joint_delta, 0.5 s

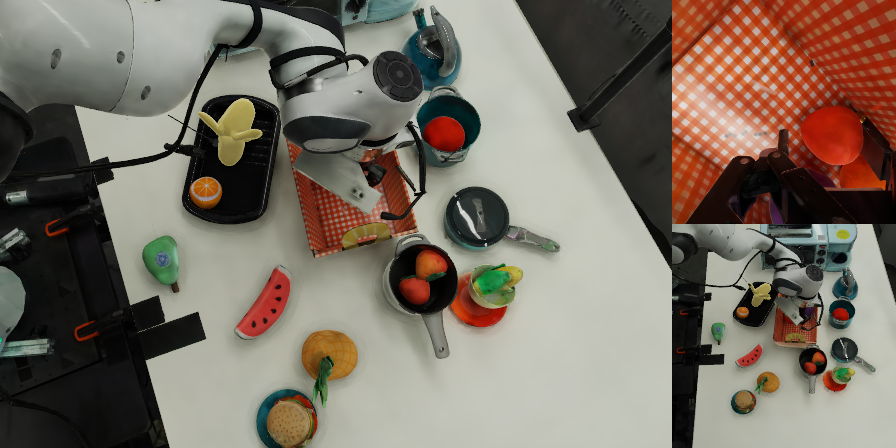R joints 7 42 -14 -89 17 118 -51, 646 -25 47, -19 11 -97, -58 78 21, 63. Camera 499 -375 963, 12 27 -95, 92 -39 0

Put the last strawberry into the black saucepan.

R502496505471512526493499
